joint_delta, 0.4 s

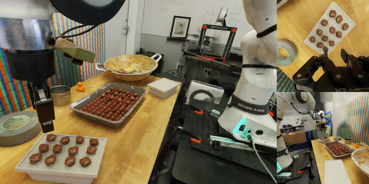R joints 25 35 24 -91 -16 122 -9, 485 488 180, -2 -1 -100, -89 45 2, 37. Camera 194 665 417, 34 -83 -44, -90 -42 11

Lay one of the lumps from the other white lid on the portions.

R442452492320489642445501
